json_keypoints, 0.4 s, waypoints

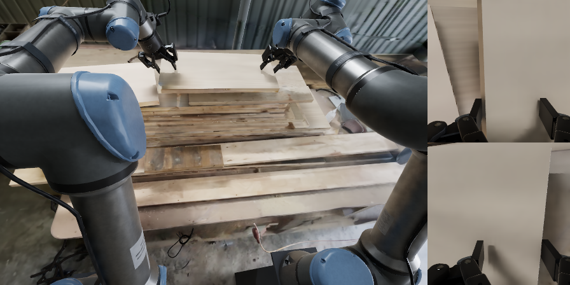R 737 -310 335, 17 33 -93, 6 -94 -33, 62. L 739 110 329, 16 -33 -93, -6 -94 33, 62. Camera 25 43 849, 55 -13 -82, -10 -99 9
{"right": {"points": [716.8, -349.6, 446.1, 734.8, -270.9, 348.2, 739.8, -348.4, 321.3]}, "left": {"points": [719.7, 150.2, 440.3, 736.3, 71.3, 342.4, 741.3, 149.0, 315.3]}}

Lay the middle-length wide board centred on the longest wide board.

{"right": {"points": [719.3, -376.3, 440.6, 737.2, -296.7, 343.6, 742.1, -373.3, 315.9]}, "left": {"points": [720.5, 116.1, 439.8, 737.1, 36.5, 342.5, 743.2, 113.1, 315.1]}}
